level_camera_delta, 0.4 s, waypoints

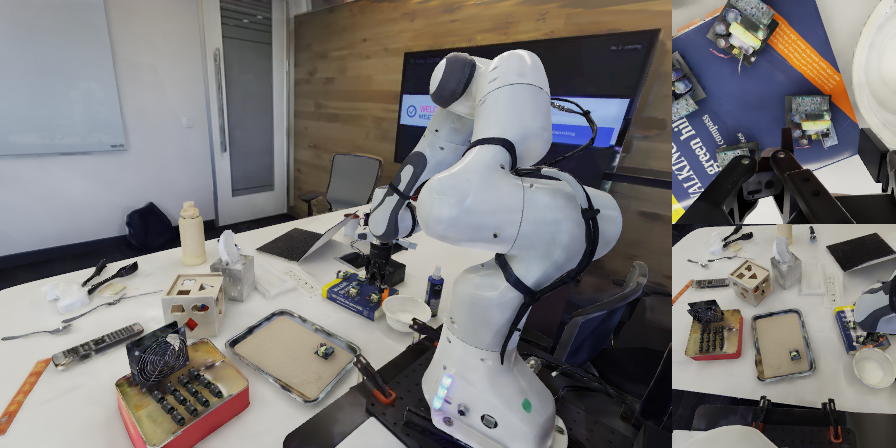R 170 569 957, 1 100 0, 48 0 -88, 51. Camera 664, 2 35 94, 100 -6 0

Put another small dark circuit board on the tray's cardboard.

R495508505499498501501
